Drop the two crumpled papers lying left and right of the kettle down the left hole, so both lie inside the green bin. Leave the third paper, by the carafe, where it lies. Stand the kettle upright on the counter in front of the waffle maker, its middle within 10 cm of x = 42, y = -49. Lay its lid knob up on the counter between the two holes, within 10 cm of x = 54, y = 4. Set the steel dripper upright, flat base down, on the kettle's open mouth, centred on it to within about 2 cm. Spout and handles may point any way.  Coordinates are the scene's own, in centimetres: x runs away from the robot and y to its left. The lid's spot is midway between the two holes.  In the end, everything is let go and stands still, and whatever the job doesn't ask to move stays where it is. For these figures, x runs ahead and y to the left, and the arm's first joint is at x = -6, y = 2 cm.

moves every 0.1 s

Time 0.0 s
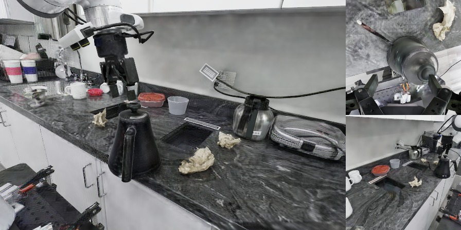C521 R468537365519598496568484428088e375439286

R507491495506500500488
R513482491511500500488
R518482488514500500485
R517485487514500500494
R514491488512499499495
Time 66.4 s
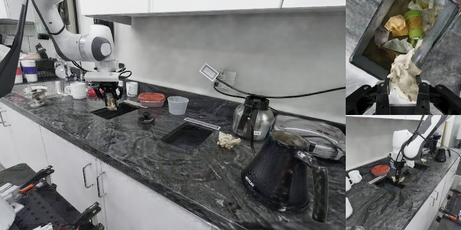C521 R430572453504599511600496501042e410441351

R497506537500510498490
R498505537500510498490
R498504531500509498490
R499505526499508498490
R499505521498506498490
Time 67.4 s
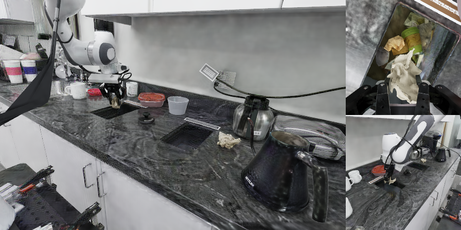C521 R429576470506599514599496488042e411449362

R499508500497502498490
R499508498497502498490
R499505498498502498540
R499501499498502498540
R499499499498502498540
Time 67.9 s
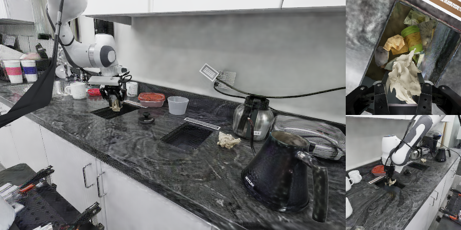C521 R429579470505599513599496487055e412450364

R499498500499501498538
R498498499498501498529
R498499498498501498519
R499499498498501499510
hold
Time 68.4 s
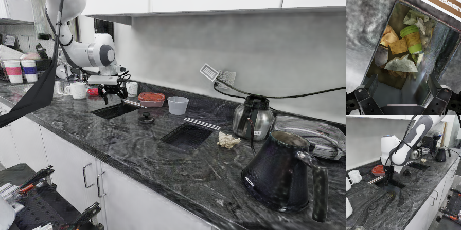C521 R428578470507599512599494487088e411450364

hold
hold
hold
hold
hold
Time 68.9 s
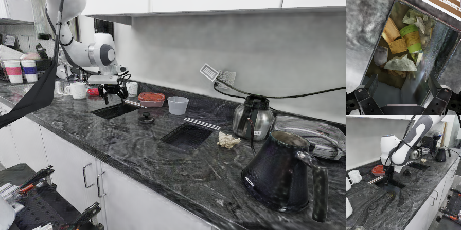C521 R429578470508599511599494486088e411450364

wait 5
R485496500500497500500
R471492500499494500500
R457488500499491500500
R450483499498489500500
R449480498498489500500
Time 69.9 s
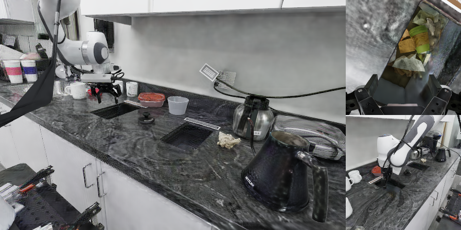C521 R417577471507599510600494494088e408450364

R464482497499491500500
R466483496499491500500
R465484496499490500500
R459483495498488500500
R466485496498490500500
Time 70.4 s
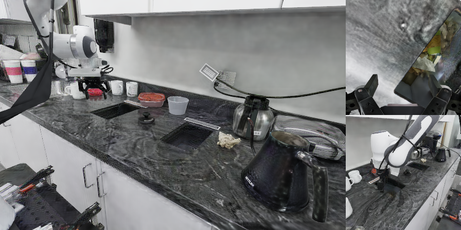C521 R403572471505599509600494505088e405448362

R464484497498490500500
R463483497498489500500
R458483497498488501500
R466485497499490500500
R465485498499489500500
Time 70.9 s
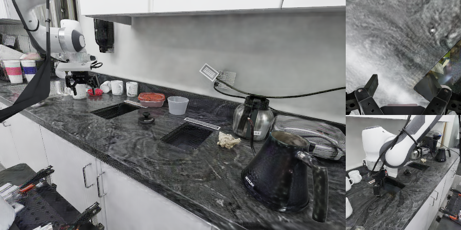C521 R388568471504600508599495516088e401447362

R463484498498489500500
R458483498498487501500
R466485498499490501500
R464486498499489501500
R462487498498489500500
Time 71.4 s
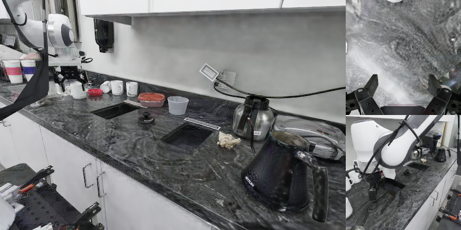C521 R375563470503600506596496528088e398447361

R457487498498488500500
R464489500498490500500
R462493501498489501500
R460496502498488501500
R455498503498487501500
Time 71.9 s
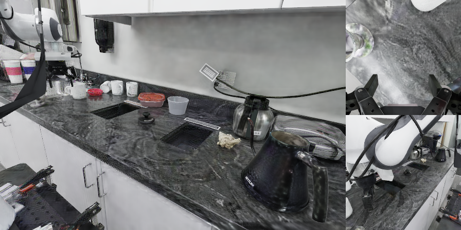C521 R360559469502600504592496539088e395448362

R462500504498490501500
R460501504498490501500
R458503504498489501500
R455503504498488501500
R462503504498489501500
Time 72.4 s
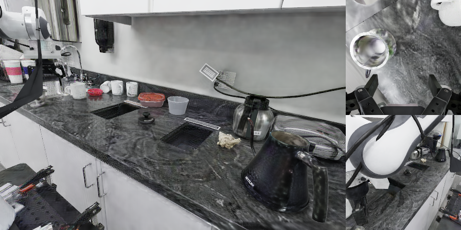C521 R347559469502600503588497548088e391451365

R465504504498490501500
R470504505498491501500
R473504505499492501500
R476503504499493501500
R479503503499494501500
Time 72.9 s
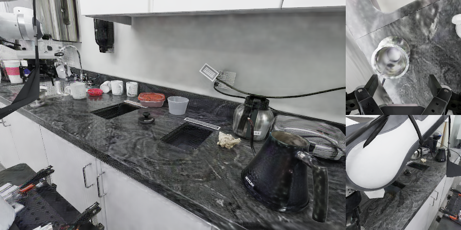C521 R337560470501600501583498556088e388454368

R482502503499495501500
R484502503499495501500
R485502502499495501500
R485502502499495501500
R485502501499495501500
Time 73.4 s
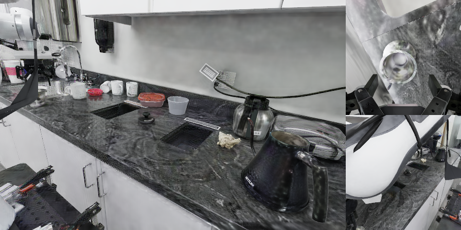C521 R332561470501600500581499558088e386456370

R488501501499496501500
R491501501500497501500
R494501501
R495501501
R495500501
R495500501
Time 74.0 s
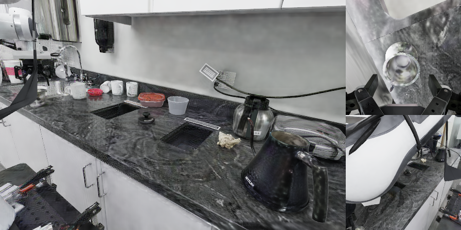C521 R330561470501600500580499560088e385457371

R496501501
R497501501
R498501501
hold
hold
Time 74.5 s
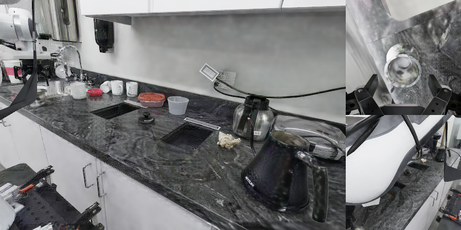C521 R329561470501600500579499561088e385458371

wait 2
R499507502
R498514504
R497519505
R497522506
R498519506
R499516506
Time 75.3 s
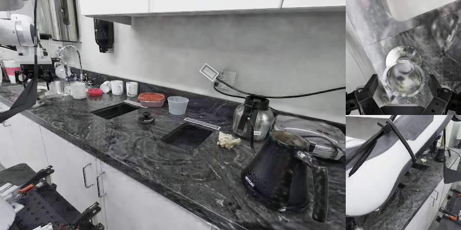C521 R328567471500600499579501561088e385461373

R500511505
R501507504
R501504504
R501502504
R501501504501501500460
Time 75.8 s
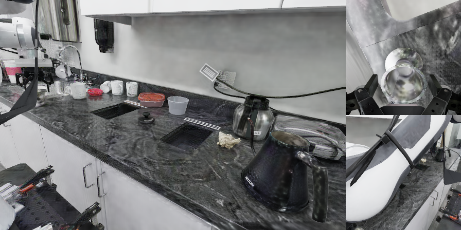C521 R328570471500600499579501561087e385462374

R501501503501501500460
R502501503501501500460
R502501502501501499460
R502501502501501499460
R502501502501501499460
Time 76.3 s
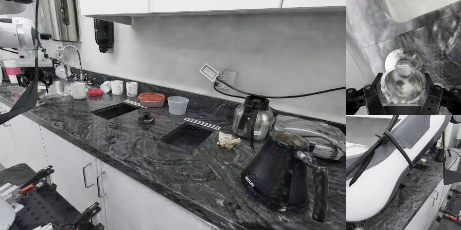C521 R328569472500600499579501561073e385462375

R501501501501501500460
hold
hold
R501501499
R501501498
R501494498
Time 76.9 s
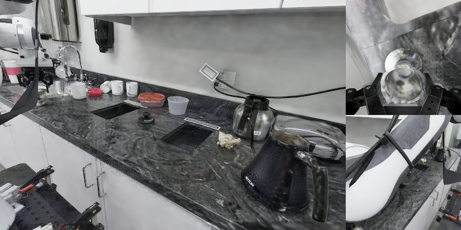C521 R328569472500600500579500561073e384462374

R501486498
R501471498
R501456498
R501459497
R501467494
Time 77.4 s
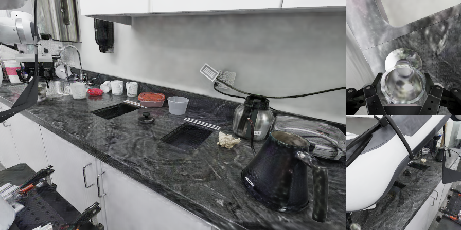C521 R329563474500600503580498561073e385460373

R500479491
R499488490497499500490
R498492490496499500490
R498492490496499500490
R498492493
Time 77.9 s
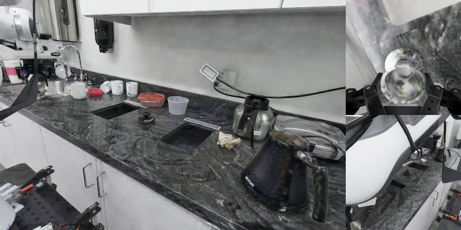C521 R329560473501600501580499561073e385459372

R499492496
R500494498
R501497500
hold
hold
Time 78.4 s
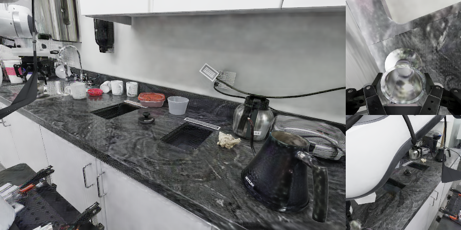C521 R328558472501600500579500561073e385458371

R501502501
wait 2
R499502500
R499502500
R499502500
R499502500
R499502500
hold
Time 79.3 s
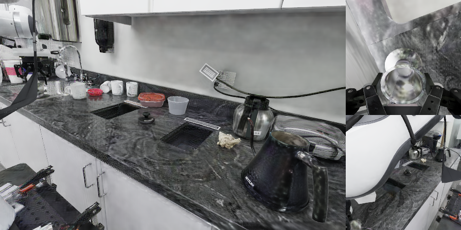C521 R328558472501600499579500561073e385458372

hold
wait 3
R513497494501502500490
R526494487501503500490
R525494487501503500490
R533490481501504500490
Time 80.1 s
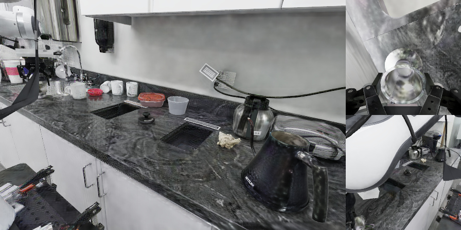C521 R333559471500600498581501559073e387456370

R536488476502505500490
R541487471502505500490
R534488474502504500490
R536488472502504500490
R538488472502504500490
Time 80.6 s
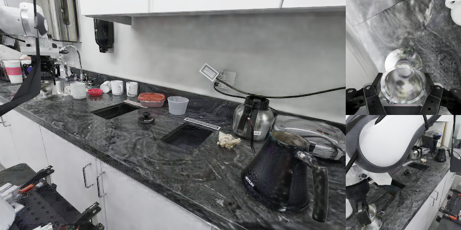C521 R345556464500600498584501554073e392449363

R542487470502505500490
R535489475502504499490
R537488474502505499490
R538488473503505499490
R542488472503505500490
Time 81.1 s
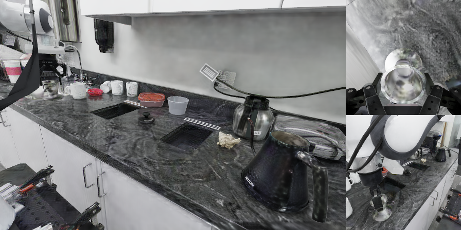C521 R358553457500600498587501548073e395442354

R536489476503504500490
R538488476503505500490
R539487475503505499490
R543487473503506499490
R536488478503504499490
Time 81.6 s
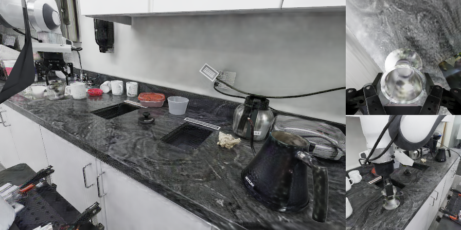C521 R371550449500600497590501543073e397437344

R537488477503505500490
R538487476503505500490
R543487474503506500490
R536488479503504500490
R537488478503505500490
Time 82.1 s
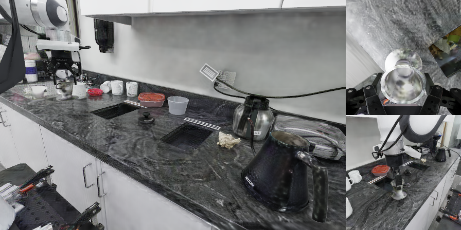C521 R384548442500600497593501537073e398433335

R537488477503505500490
R541487475503506499490
R534488479503504499490
R535487478503505499490
R536487477503505500490
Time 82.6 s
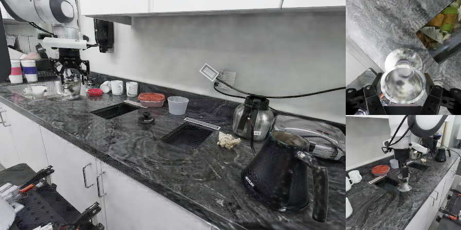C521 R397545435500600498595501531073e398431327

R541487474503506500490
R534488478502504500490
R535488477502505500490
R535487475502505500490
R540486472502506500490
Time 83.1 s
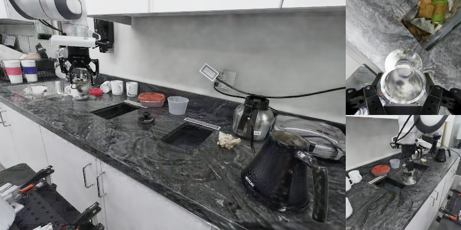C521 R410543429500600499597500524073e398430319

R533487476501504500490
R534487475501505500490
R534487475501505500490
R538486472501506500490
R531488476501504500490
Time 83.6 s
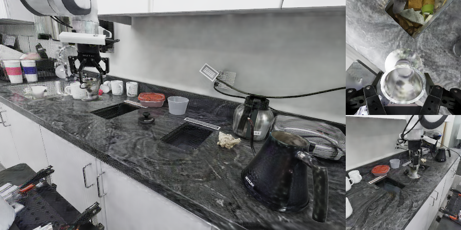C521 R423540421500600499599500517073e397430313

R533487475501504500490
R535487475501505500490
R540487473501505500490
R533489477501504500490
R535488476500504499490
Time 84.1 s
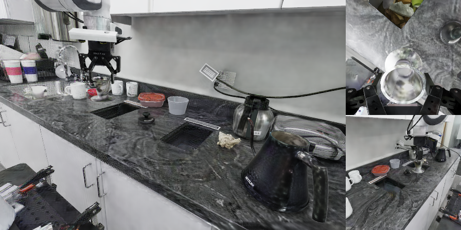C521 R435537414499600500599501510073e397430308

R536488475500504499490
R541487472500505499490
R534489476500504499490
R535488475500504498490
R536488475500504498490
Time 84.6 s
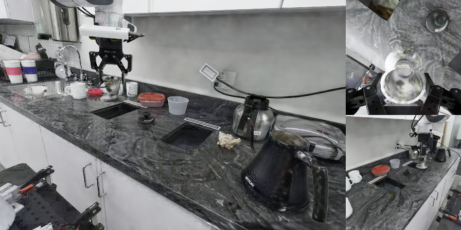C521 R448534407498600500600502504073e397430306

R541487472500505498490
R534489476500504498490
R536488476500504499490
R537487476500504499490
R542486474499505499490
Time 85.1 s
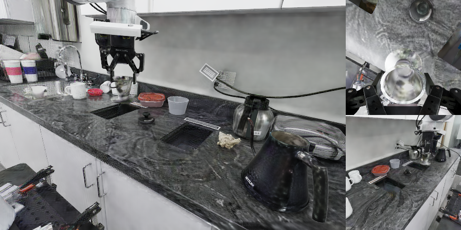C521 R459532401499600501600501498073e397430304

R535487479499504498490
R537486479499504498490
R538486478499504499490
R543486476499505499490
R537488480499504499490
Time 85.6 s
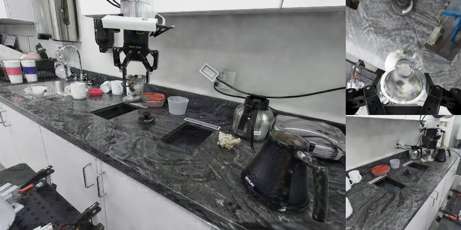C521 R473528392499600501600501490073e398430303

R539489479499504499490
R541490479498504499490
R546489477498505499490
R539491481498504499490
R540492480498504500490
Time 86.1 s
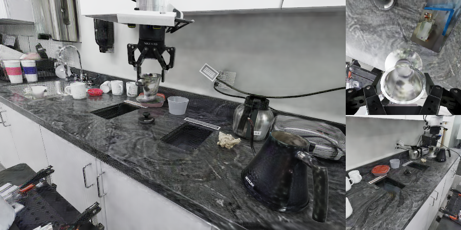C521 R484526386500600502599501484073e399430304

R542492479498504500490
R546492477497505499490
R539493480497504499490
R541494480497504499490
R542494479498504500490
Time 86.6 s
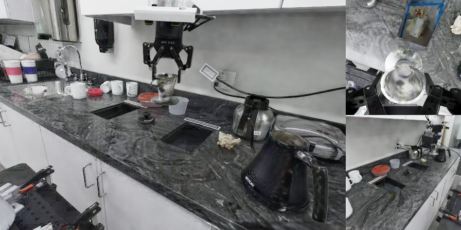C521 R498524378500600502598501478073e403430307

R547494476498505500490
R540495479498504500490
R540496479498505500490
R541497480498505500490
R545497478498506500490
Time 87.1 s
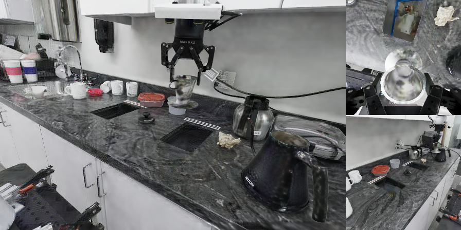C521 R511523370501600501596500471073e409430311

R538497482499504501490
R539498482499504501490
R541498482500505501490
R546498479499506501490
R538497483499505501490
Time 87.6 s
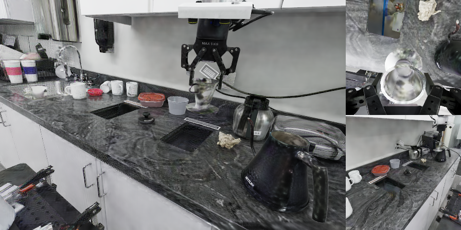C521 R523523364501600501594500466073e415431316

R540498482499505501490
R542497482499505501490
R546497479500505500490
R539497482499504500490
R540498481499505500490
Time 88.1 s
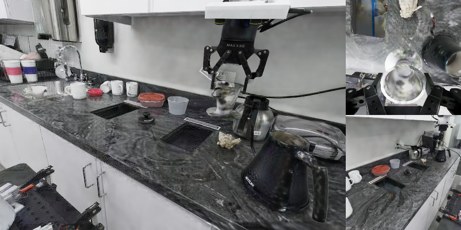C521 R537524356501600501591500459073e424434321

R542497481499505501490
R546497479499506501490
R539497482499504501490
R541498481499504500490
R543497481499505500490
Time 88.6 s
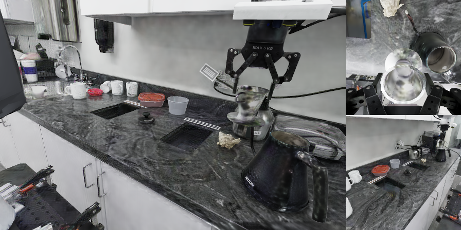C521 R550524349500600501588500453073e433438326

R546496480499505500490
R540496482499504500490
R537497484499503500490
R533497487498503500490
R529496489
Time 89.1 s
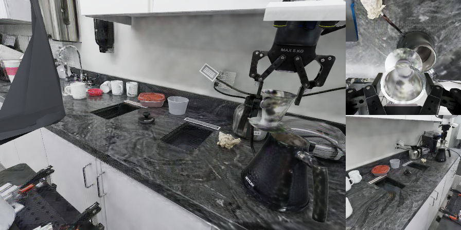C521 R560524343500600501586501449073e441443328

R526496490499502500490
R523496491
R520495492
R517495492499501500490
R515495494
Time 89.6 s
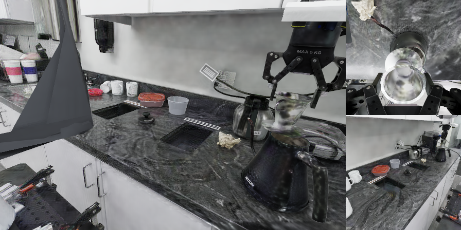C521 R567524340500600501585501447073e447448329

R515495494
R514495494499501500490
R512496495
R510496497
R507496498
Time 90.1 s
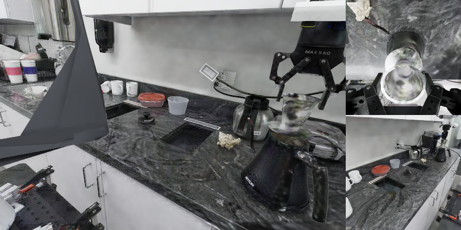C521 R570524339500600501584501446073e450450329

R505495499
R504495499
R504495499
R504496499
R503498499
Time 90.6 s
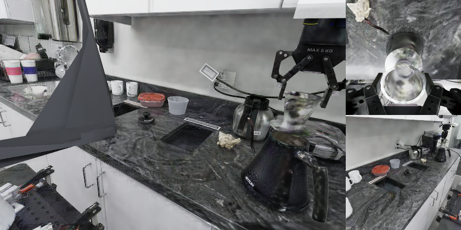C521 R571523339500600501584500446073e451450330

R502499499
hold
hold
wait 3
R499505500
R499510500
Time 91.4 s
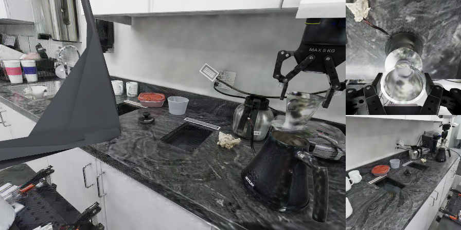C521 R571523338500600500584500446073e452451330

R500511500
R500513500
R500513500
R500513500
R501511500
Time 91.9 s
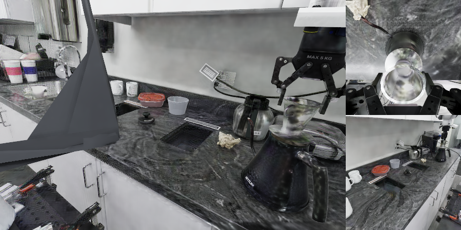C521 R571527338498600500584502446073e453452330

R501511500
R501511501
R501509501
R501507501
R501505502
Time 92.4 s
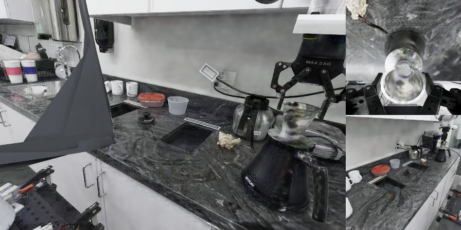C521 R571529338498600500584501446073e453452331

R501504502
R499503502
R498501502
R497499502
R496499502
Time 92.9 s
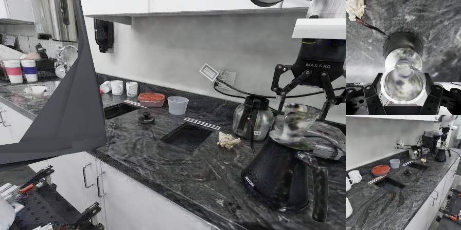C521 R572530338500600500584500446073e452452331

R497499501
R497499501
hold
hold
hold
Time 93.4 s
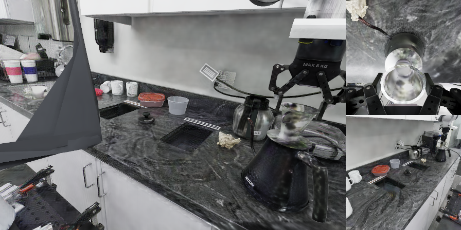C521 R571530339500600501584501446073e452451330

hold
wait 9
R501500499499500500515
R501499499499500500515
R501491500500500500515
R501482500500501500510
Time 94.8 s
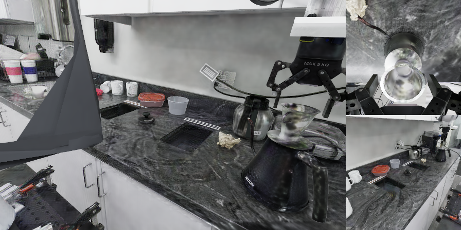C521 R572529338501600500584500446088e451451330

R496468497
R490456494
R477447485
R467442478
R471459481
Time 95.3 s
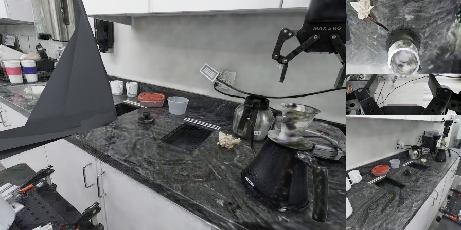C521 R568512335502600499584498446088e447447328

R478478488
R485497495501501503500
R490508498500501503500
R495510499
R498505500
